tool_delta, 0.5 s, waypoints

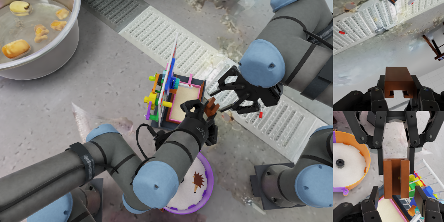R 173 544 230, -64 75 -13, -58 -37 72, 52. L 140 542 203, 50 53 69, -59 -38 72, 37. Camera 973, 3 94 34, 100 -3 0

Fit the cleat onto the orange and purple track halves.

R502500460500500500501 L511485501503503497464
